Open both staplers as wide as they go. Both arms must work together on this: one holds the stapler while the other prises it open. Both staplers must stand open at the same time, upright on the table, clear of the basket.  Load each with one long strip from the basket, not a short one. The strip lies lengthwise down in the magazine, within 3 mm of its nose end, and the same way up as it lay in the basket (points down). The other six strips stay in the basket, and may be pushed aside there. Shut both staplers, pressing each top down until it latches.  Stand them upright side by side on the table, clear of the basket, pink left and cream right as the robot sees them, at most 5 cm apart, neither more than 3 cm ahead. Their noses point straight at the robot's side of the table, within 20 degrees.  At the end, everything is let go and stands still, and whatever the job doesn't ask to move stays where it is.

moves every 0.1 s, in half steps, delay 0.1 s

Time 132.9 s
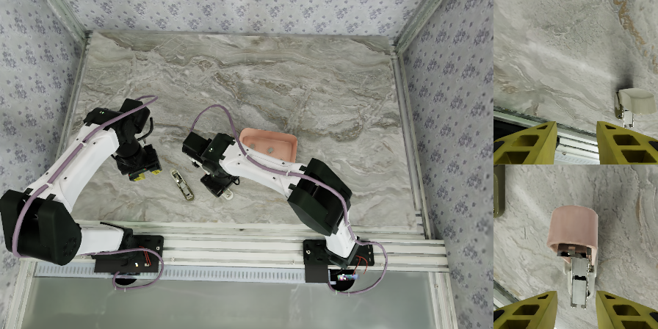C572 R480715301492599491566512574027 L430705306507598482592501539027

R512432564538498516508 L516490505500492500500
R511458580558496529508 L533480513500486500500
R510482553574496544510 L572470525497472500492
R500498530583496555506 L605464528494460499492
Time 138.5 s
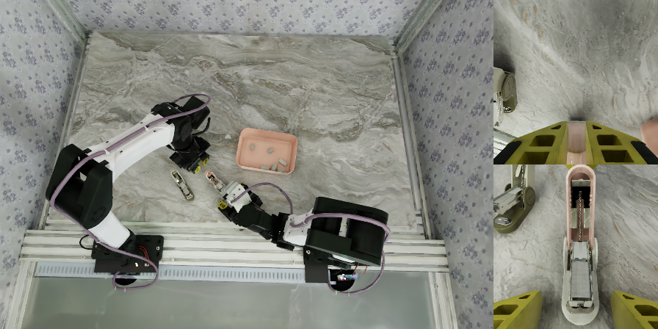C572 R484724297438551559568499573050 L465715314519596481567501574010

R503500500500500500460 L499494496498502501500
R503500500500500500471 L507492487497502500500
R503500500500500500475 L517490479496502498500
R502502499500500500475 L525480470492502493500
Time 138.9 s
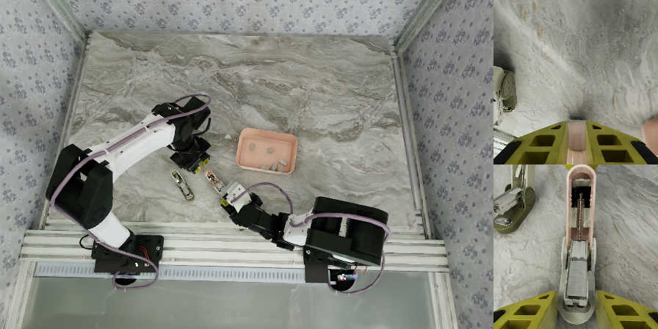C572 R484724297438551559568499573026 L466715314519596481568501573010

R502500499500500500475 L532470466489498489500
L540464457485498484500
L551458451483496481500
L558460445478496474500
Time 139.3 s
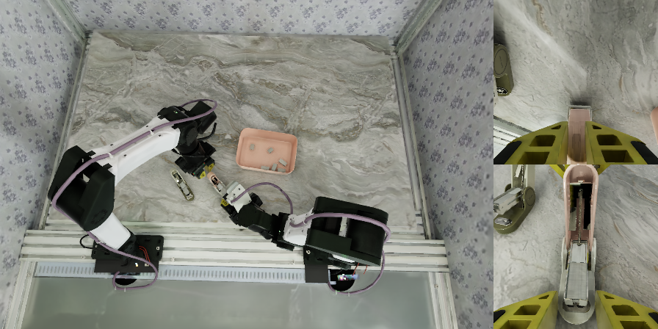C572 R484724297438551559568499573026 L470714309522595476569502572010

L564464443474496470500
L560478446475496471500
L556490452480496475500
L544496469487494480500
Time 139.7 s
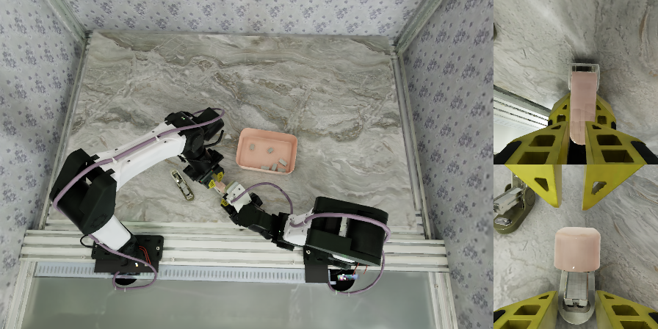C572 R484724297438551559568499573026 L478712298531588463570505571010

L537502489496494485500
L531508501503494488500
L524514504505496491500
L518516507505498494500
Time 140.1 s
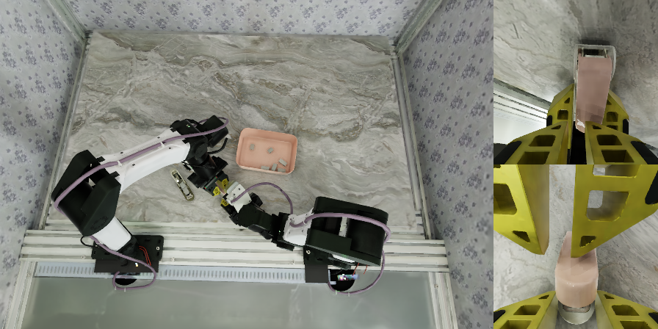C572 R484724297438551559568499573026 L481714295534586462569505572010

L517514512505498494500
L514518512506498495500
L511518511505498496500
L511522511
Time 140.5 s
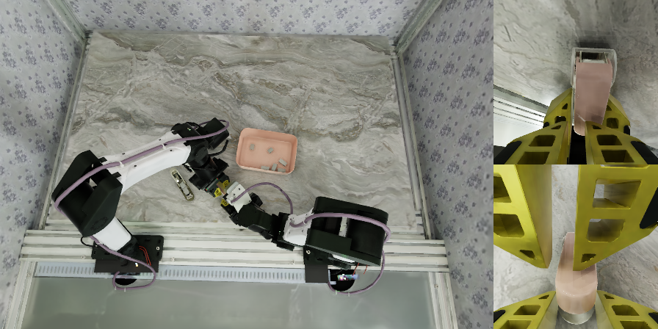C572 R484724297438551559568499573026 L482715295535586463569504572010

L510524513
L507524512
L506520511
L507512512
